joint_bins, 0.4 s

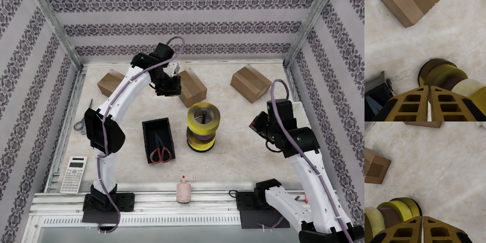R joints 13 49 59 -60 5 48, 227 -267 240, 64 6 -77, -45 -78 -43, 0. L joints -27 118 122 -72 19 -25, 382 27 217, 15 -44 -89, -18 -89 41, 0. Camera -169 3 961, 49 1 -87, -1 -100 -1

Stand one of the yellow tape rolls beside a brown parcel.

128 128 128 128 128 128 0 112 116 130 114 128 81 0
